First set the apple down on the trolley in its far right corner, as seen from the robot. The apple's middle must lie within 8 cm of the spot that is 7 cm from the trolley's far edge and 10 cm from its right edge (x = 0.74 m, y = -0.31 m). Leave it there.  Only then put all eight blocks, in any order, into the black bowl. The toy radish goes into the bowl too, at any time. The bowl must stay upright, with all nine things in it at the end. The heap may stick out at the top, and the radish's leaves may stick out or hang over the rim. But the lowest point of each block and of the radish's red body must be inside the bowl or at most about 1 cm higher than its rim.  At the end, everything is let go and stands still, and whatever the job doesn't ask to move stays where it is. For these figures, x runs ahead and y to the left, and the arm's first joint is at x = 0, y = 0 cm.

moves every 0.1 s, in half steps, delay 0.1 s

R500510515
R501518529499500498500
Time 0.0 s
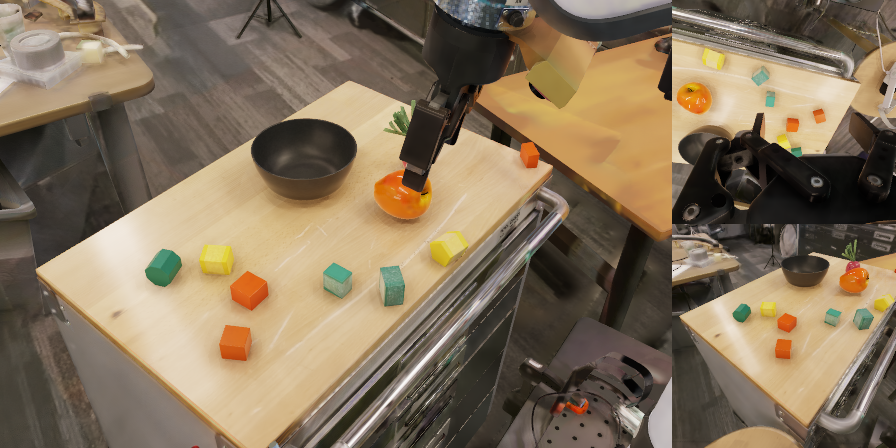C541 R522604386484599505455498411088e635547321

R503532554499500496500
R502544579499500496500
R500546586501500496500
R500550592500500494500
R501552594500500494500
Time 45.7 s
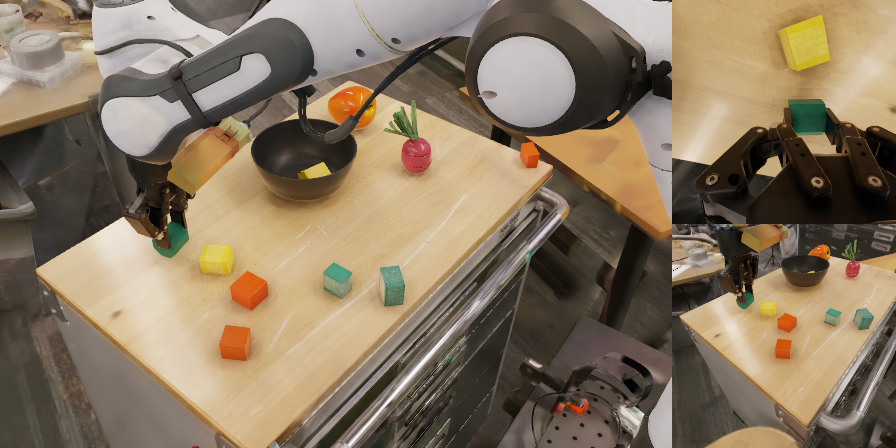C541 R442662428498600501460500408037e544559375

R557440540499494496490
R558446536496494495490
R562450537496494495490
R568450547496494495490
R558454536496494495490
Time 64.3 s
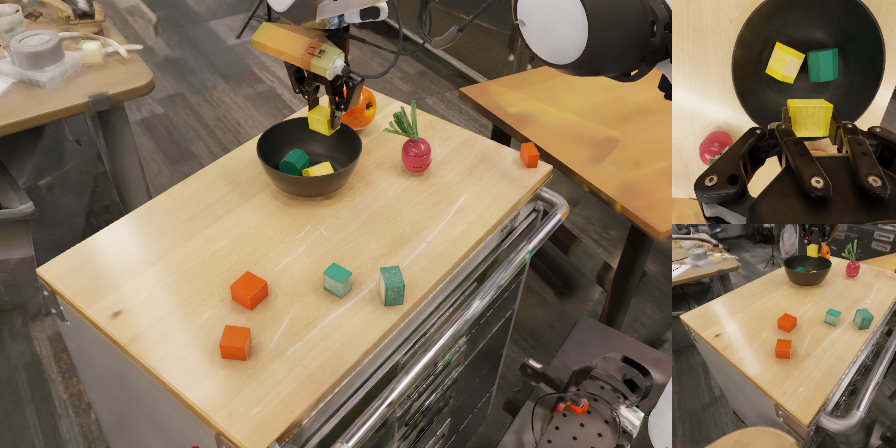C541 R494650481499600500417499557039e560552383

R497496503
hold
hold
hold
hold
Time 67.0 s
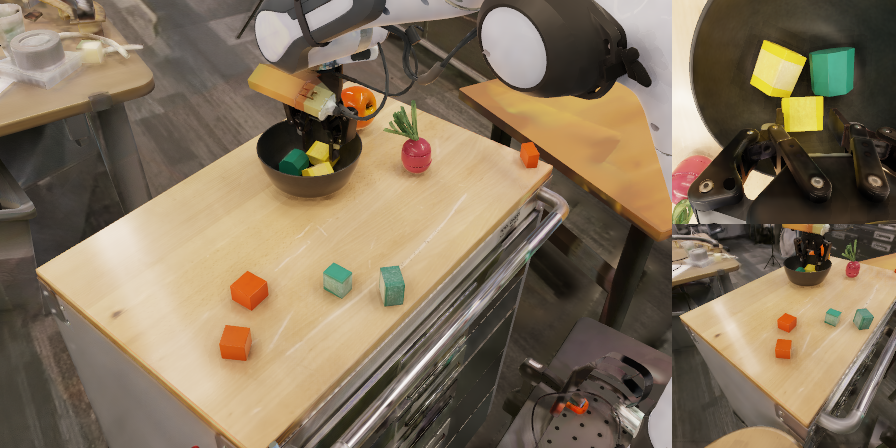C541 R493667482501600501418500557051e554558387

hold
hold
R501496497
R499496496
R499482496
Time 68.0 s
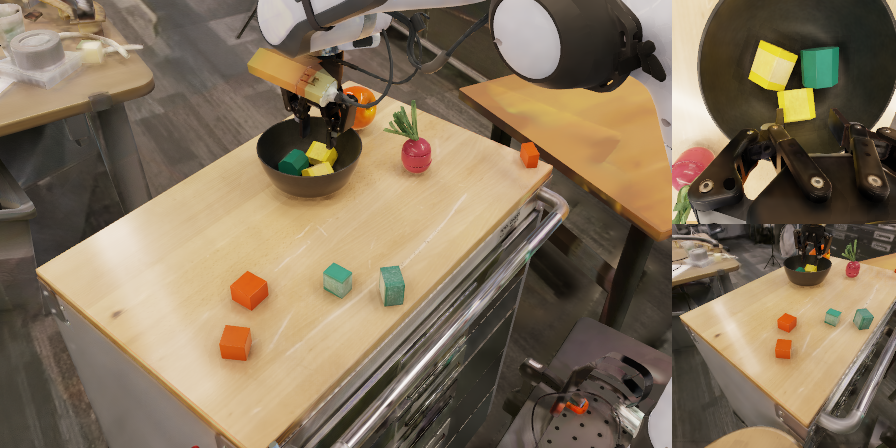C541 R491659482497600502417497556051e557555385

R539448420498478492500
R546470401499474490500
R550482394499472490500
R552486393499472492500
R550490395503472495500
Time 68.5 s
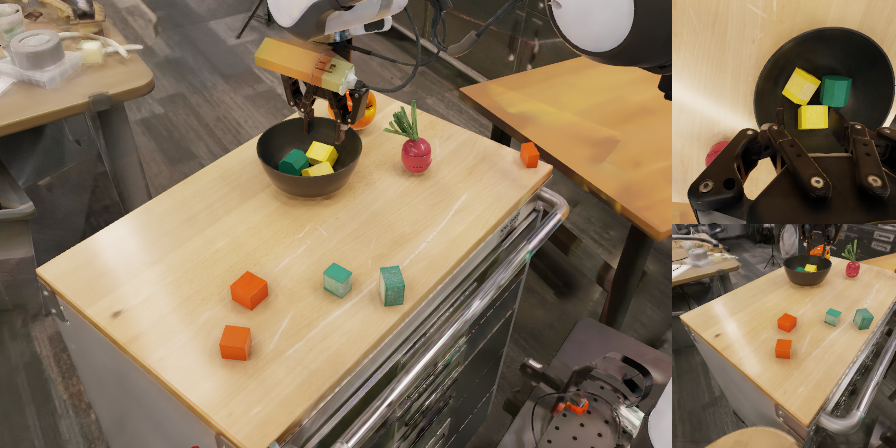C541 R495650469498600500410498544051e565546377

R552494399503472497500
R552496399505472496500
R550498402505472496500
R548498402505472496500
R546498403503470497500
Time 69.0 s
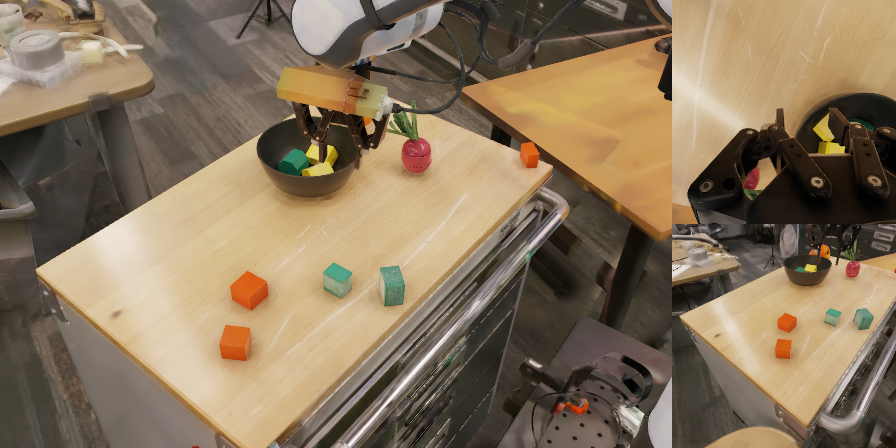C541 R502650449499600499404499526051e577538366

R547500405504470499500
R548502407506472498500
R546504409506472498500
R546504409506472498500
R544506410504472499500
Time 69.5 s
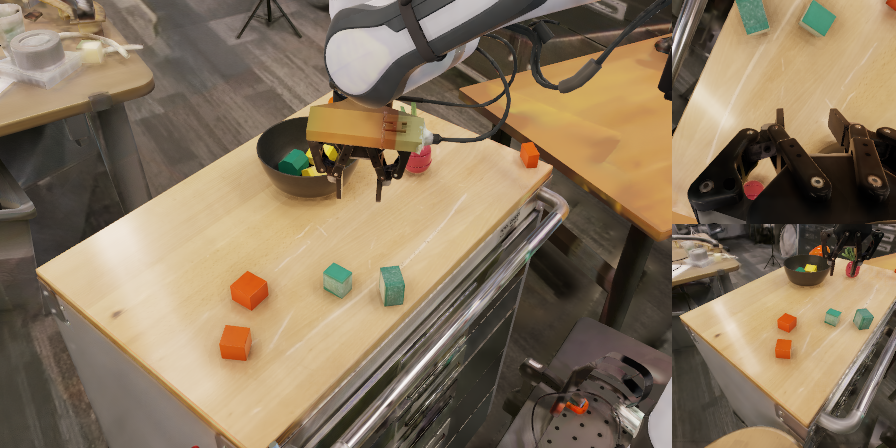C541 R508651432499600499401499510051e587535358

R543506417504474499500
R539506424506474498500
R533506435506478500500
R529506447506480500500
R524502463504486501500
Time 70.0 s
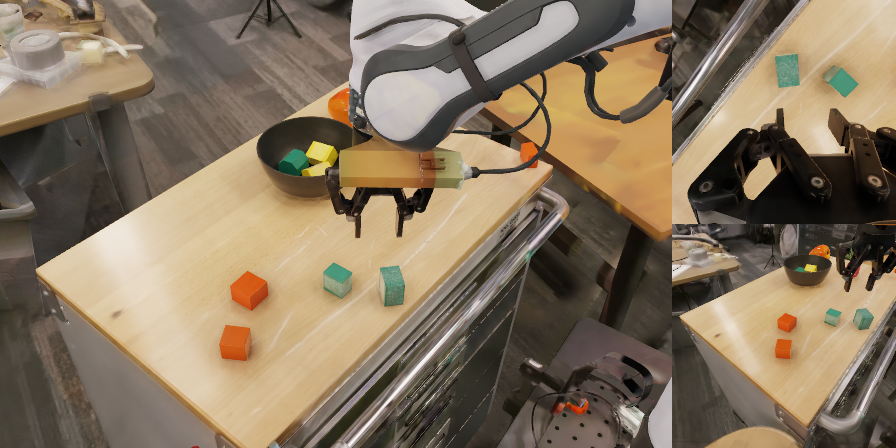C541 R513653416499600499400499494051e598533351

R520502472504488499500
R517504480504490499500
R512504486506490498500
R511504488506492498500
R509504489506492498500
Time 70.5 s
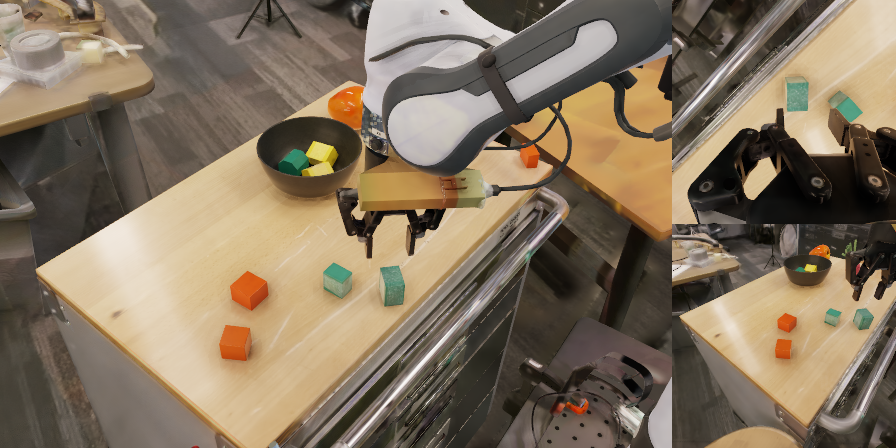C541 R516655409499600499401499487051e603533348

R507500496504494499500
R506502498
R506504498
R504506499
R503504501
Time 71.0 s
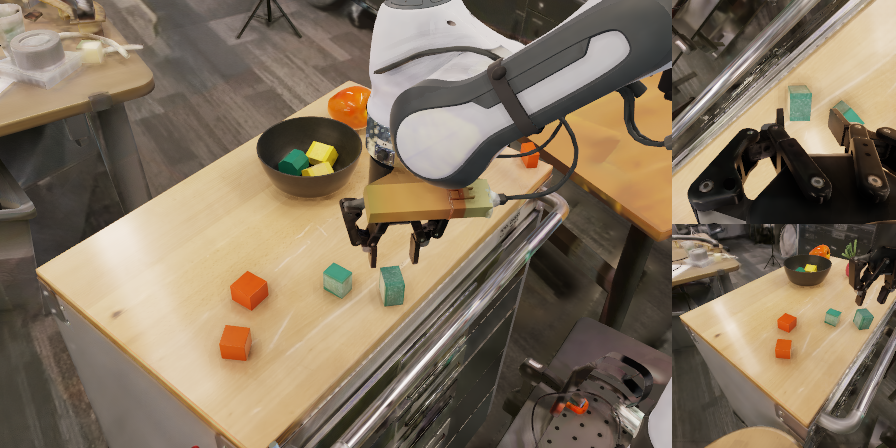C541 R518656407499600499401499485051e604533347

R501500504
R500498506
R501496508
R499496509
R499496509
R501496508
R500496506
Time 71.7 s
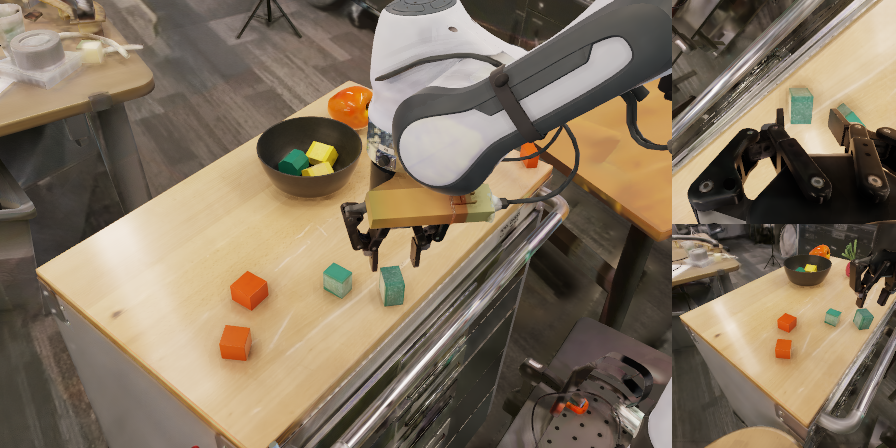C541 R518657406499600500401499484051e604533347

R500498506
R499498504
hold
hold
hold
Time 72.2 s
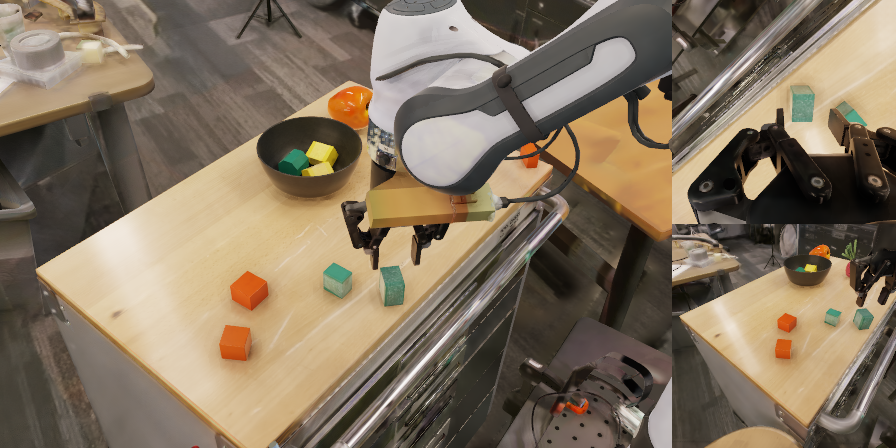C541 R518657407499600500401499484051e605533347

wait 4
R498520501
R498540501499496498500
R498556501
R498570501
R501566502
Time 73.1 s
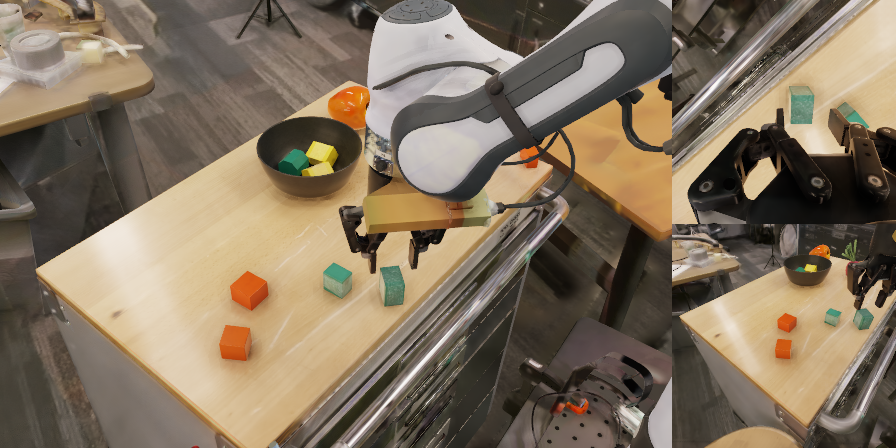C541 R517660407499600501401500484051e602533348

R501558502
R501540502
R500524500
R501514497499496503460
R501508497499496503460
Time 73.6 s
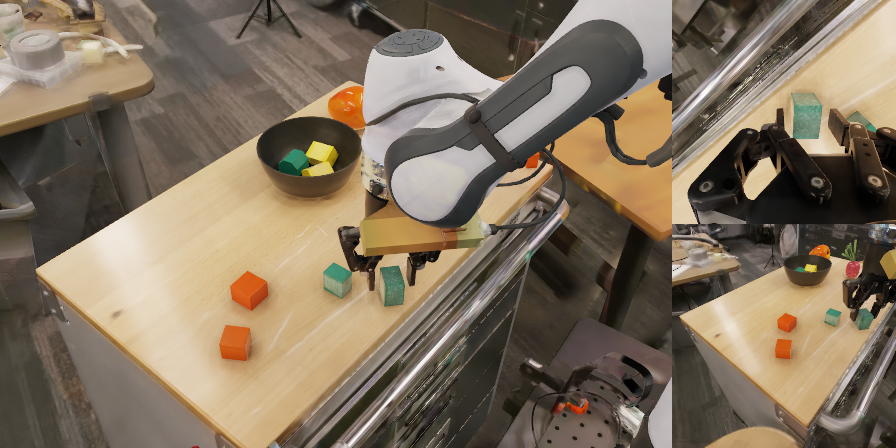C541 R517667408501600501401501484048e596533351

R501508497499496503460
R501508497499496503461
R501508497499498503471
R503508497499498503473
R503508495499500503473
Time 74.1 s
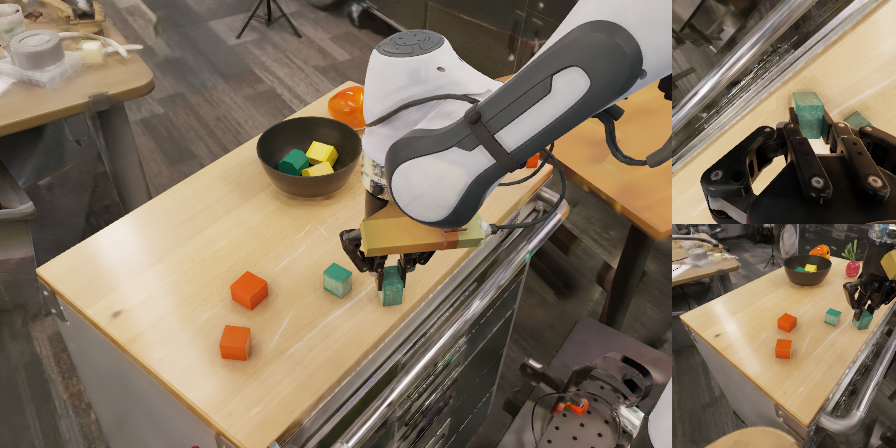C541 R517667408500600501402500483027e596533351

R503508495498500501473
R503508495
R503508495
R503508495
R503508495
R503492495
R503476495
R489450518498512501490
R476426542498522501490
R463420562497528499490
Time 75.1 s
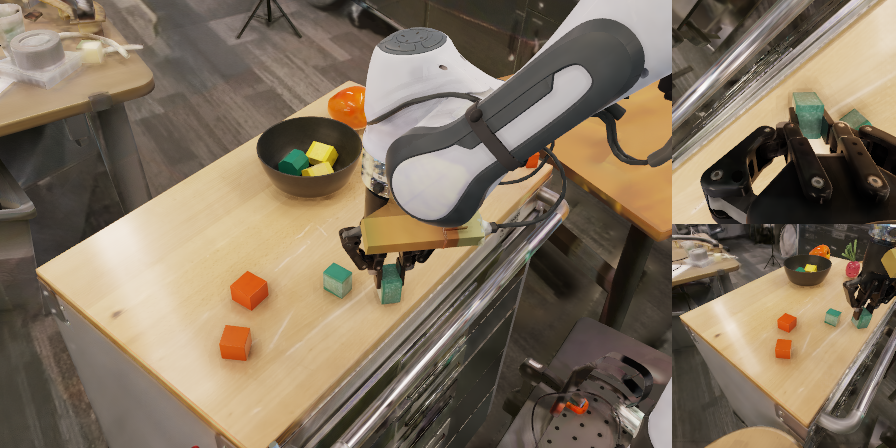C541 R516665410498600501401499485027e596533352

R456424573497532497490
R453438576497534497490
R464460558496528495490
R460470559496528493490
R458474564496530493490
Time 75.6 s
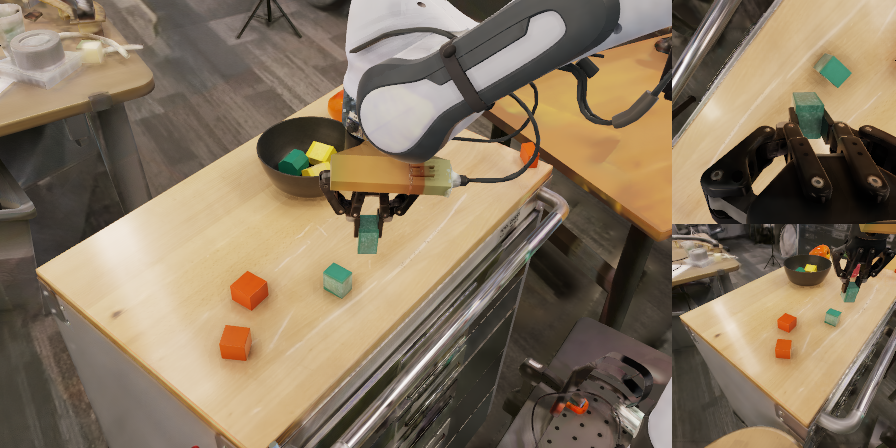C541 R509655421496600503400496499027e594534353

R451470575496532493490
R460474559496526493490
R457474562494526494490
R454474565494530494490
R449470575494532494490
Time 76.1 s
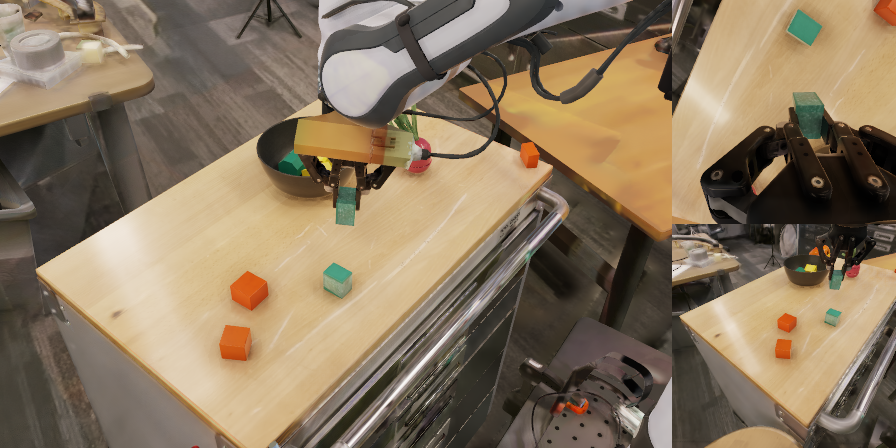C541 R502651432497600503401497513027e585535358

R458476560494526494490
R455478563494526496490
R452480566494530496490
R446476574494532496490
R445478577494534496490
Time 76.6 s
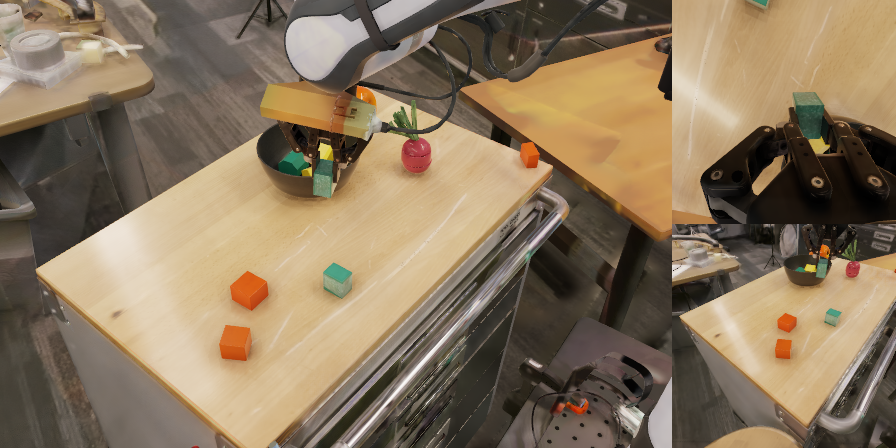C541 R495649445497600503404497528027e576538365

R447482572494530494490
R453486562494528494490
R462488544494522496490
R467488536494518496490
R473488528494516496490
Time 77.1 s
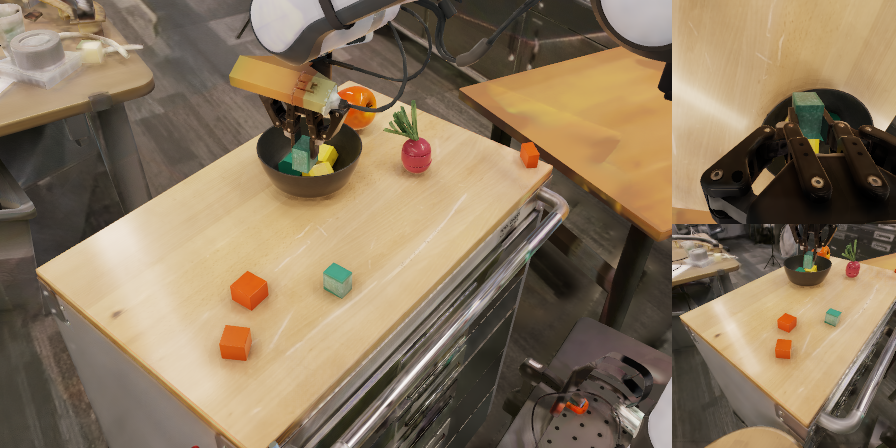C541 R487648457498600503409497541027e567543371

R476488524492516496490
R479488519493516498490
R480488517493514498490
R485488511495512497490
R486490509494510496490
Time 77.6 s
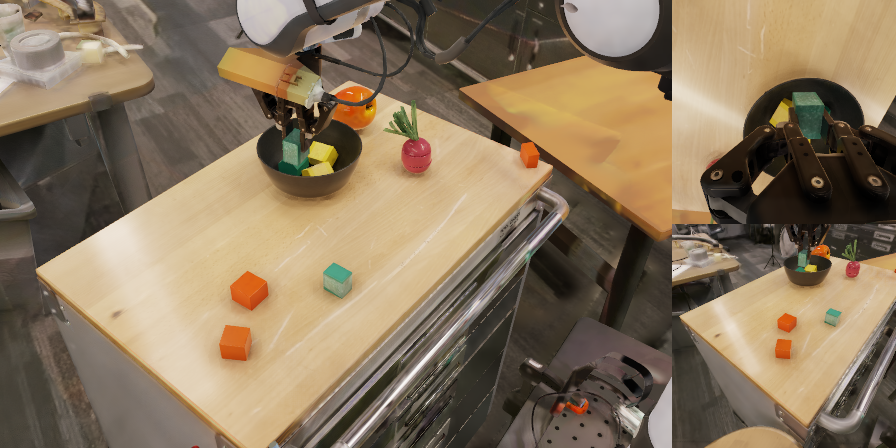C541 R484648462498600503411497546027e563546374

R487494506494510496490
R487496506493510498490
R490494503493508498490
R494490502493508498490
R495488497495506497490
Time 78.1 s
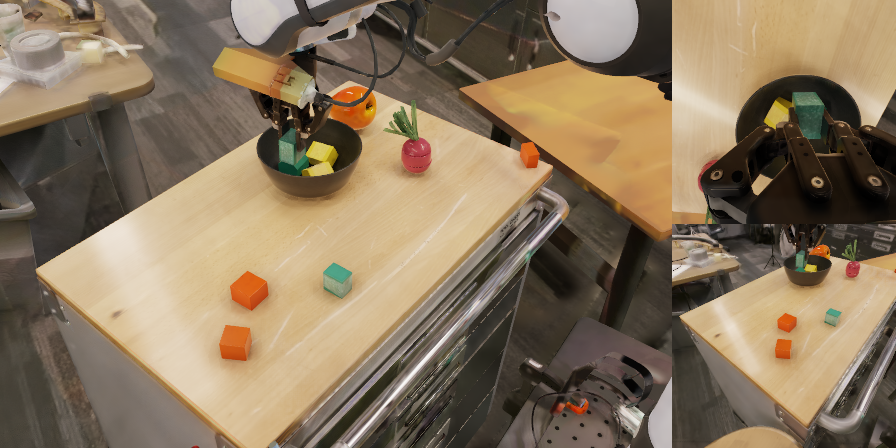C541 R483649464499600503412497548027e561548376

R494486496495506497490
R494486496495506497490
R494486496495506497490
R496488495495506497490
R496492495496504499490
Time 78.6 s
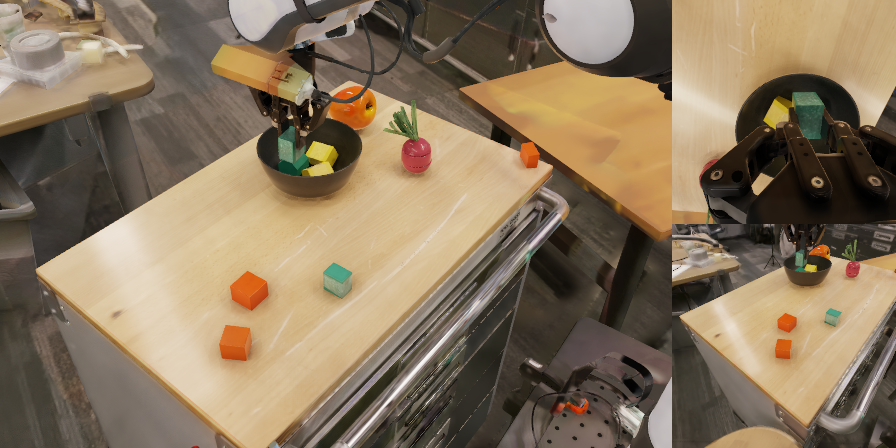C541 R482648464500600502413498549027e560548376

R497498497
hold
hold
hold
hold
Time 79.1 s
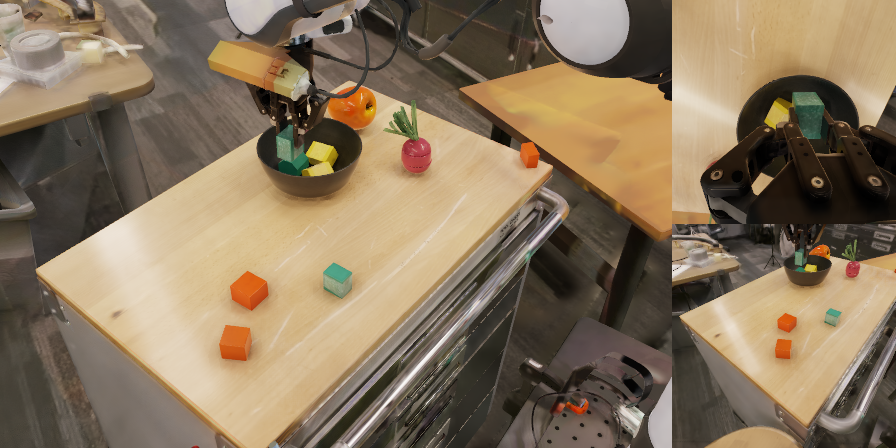C541 R482648464500600501414500550027e560549377

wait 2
R502512499
R504526501
R504546501
R504560501
R501560502
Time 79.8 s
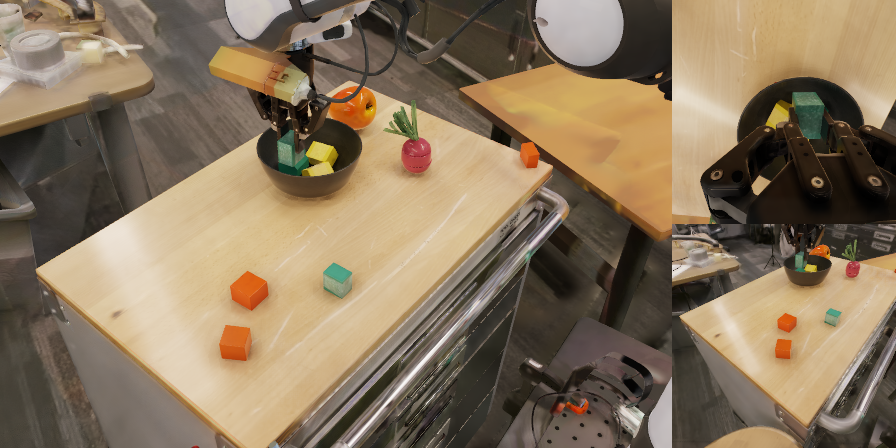C541 R483652463501600499414501551027e559550378

R499552503
R499542503
R499534503
R501522502503498503490
R501514502503498503490
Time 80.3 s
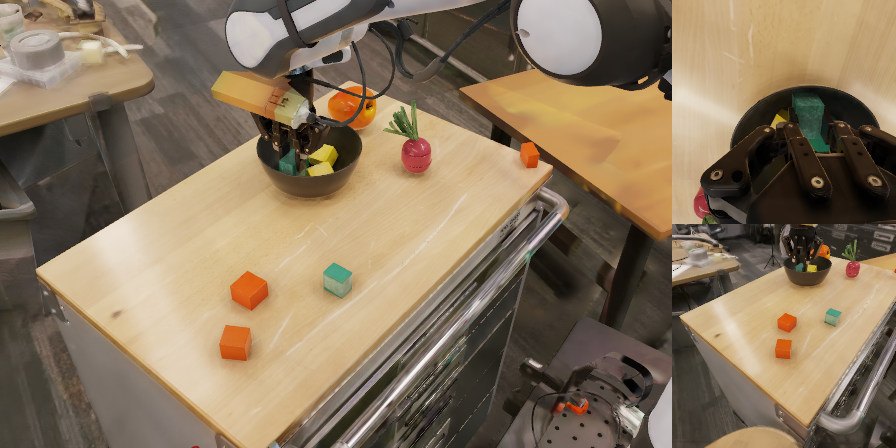C541 R482659463502600499414502551027e557552379

R499506504504498505514
R499504503506496504512
R499504503506496504512
R502504499503496503506
R506502498
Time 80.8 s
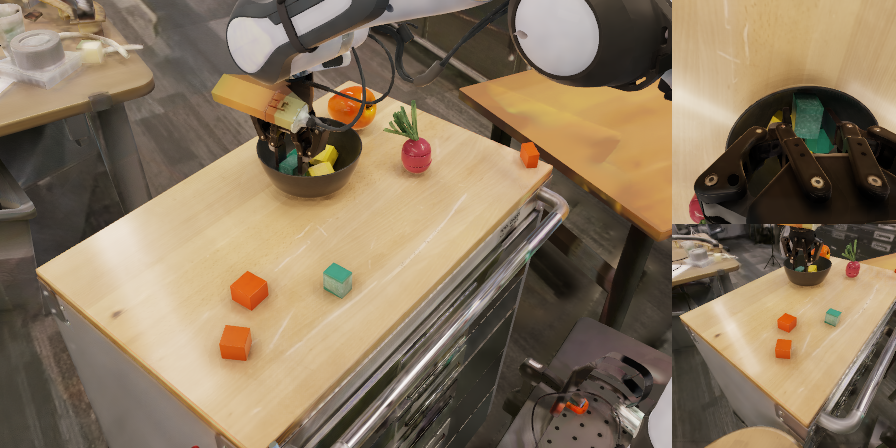C541 R482660464500600500414500551039e557552379

R505498496
R503494497
R503494497
R503494497
hold
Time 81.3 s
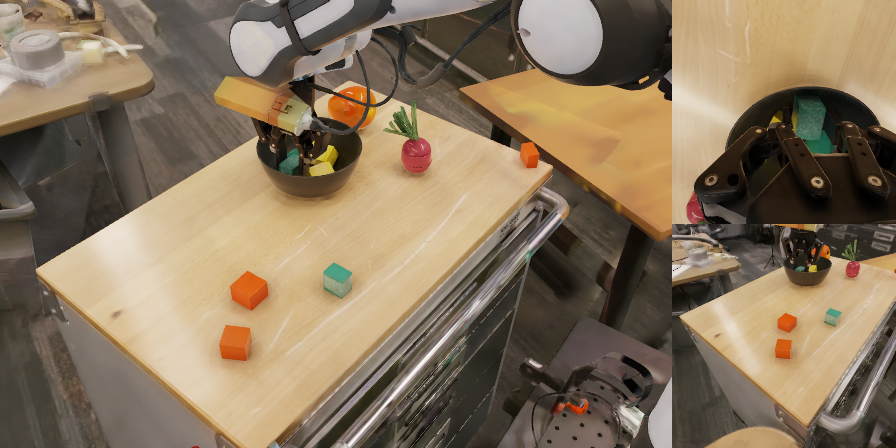C541 R482661464500600501413499550039e557551379

hold
R500486500
R498470501
R498442501
R500420500
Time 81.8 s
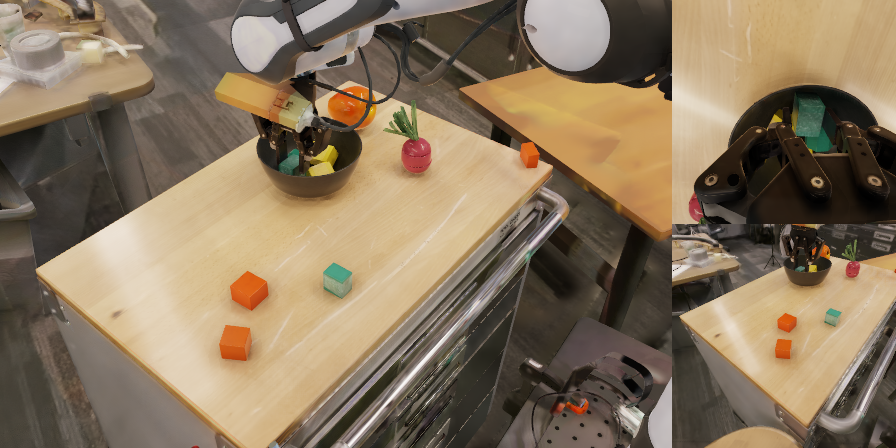C541 R482658463499600501413498550039e558550378

R500426479499488496524
R496442461498474494524
R494468443499462492521
R495488432499454492512
R498500427501450491500
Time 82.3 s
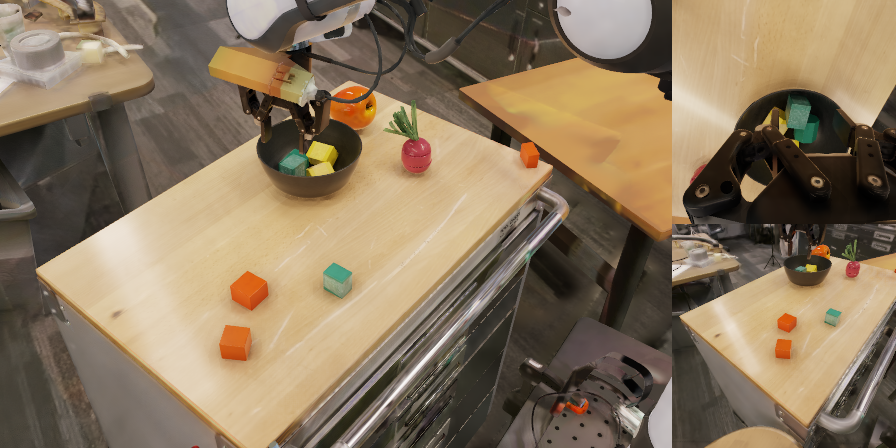C541 R479647457496600501407496535064e562546374

R500504429501448491500
R499504433502448493500
R498504435503448495500
R497506438505448496500
R497506440505448496500
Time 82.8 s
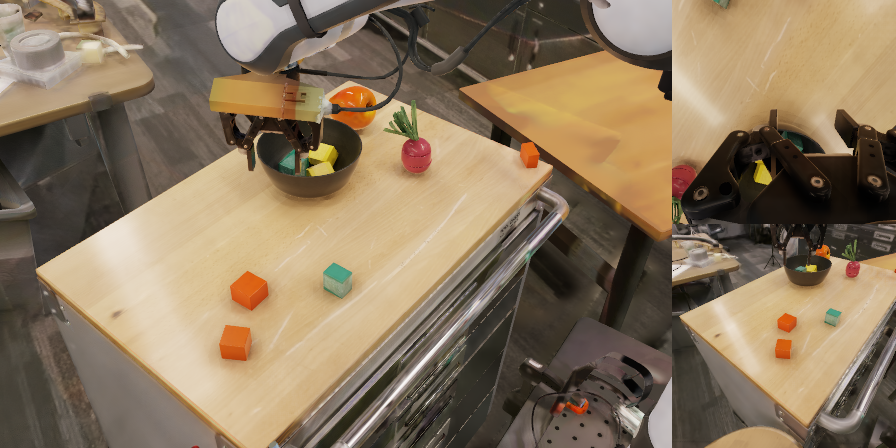C541 R477648444498600498400498506064e565544370

R495508439505448496500
R495508441505448496500
R494510441506448498500
R492510444506448498500
R492512444506446498500
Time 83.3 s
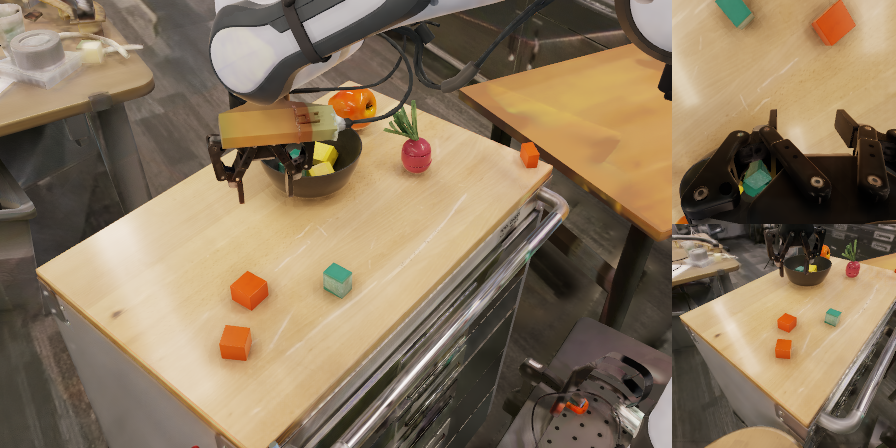C541 R474650431498600498404498473064e567541366

R492512444506446498500
R492514444506448498500
R493514446508448498500
R492514448508448498500
R491514452506452498500
